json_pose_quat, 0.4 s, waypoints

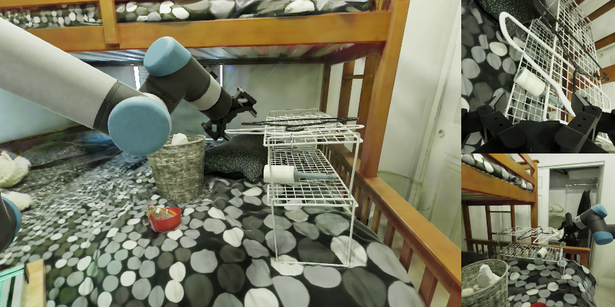R 625 26 390, 80 20 -57, 59 -42 69, 85. Camera 218 -463 514, 57 76 -30, 80 -60 0
{"arm": {"position": [0.625, 0.026, 0.390], "rotation": [0.171, 0.722, 0.512, 0.433], "gripper": 0.085}}

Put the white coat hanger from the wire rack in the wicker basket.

{"arm": {"position": [0.642, 0.046, 0.394], "rotation": [0.260, 0.585, 0.615, 0.459]}}
